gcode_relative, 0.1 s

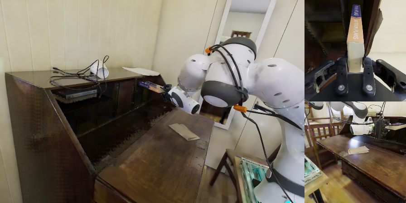R 654 -434 169, 81 -58 1, -1 1 100, 30. Camera 341 583 428, 32 -89 -32, -91 -39 17

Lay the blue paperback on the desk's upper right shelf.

G91 G1 X2.2 Y-0.2 Z-0.2 A0.0 B0.0 C0.0 S0.5
